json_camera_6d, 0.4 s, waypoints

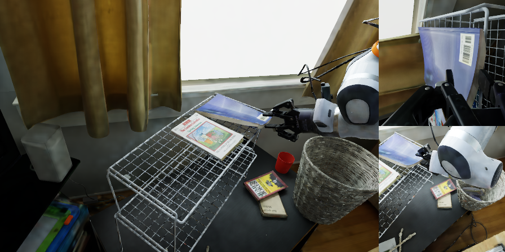R 262 -19 806, -69 -3 72, 27 91 30, 38. Camera 870, 7 -80 -60
{"arm": {"position": [0.262, -0.019, 0.806], "rotation": [0.667, -0.407, 0.624, 0.275, 0.913, 0.302], "gripper": 0.038}}

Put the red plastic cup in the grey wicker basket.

{"arm": {"position": [0.301, -0.040, 0.784], "rotation": [0.538, -0.514, 0.668, 0.417, 0.851, 0.320], "gripper": 0.046}}
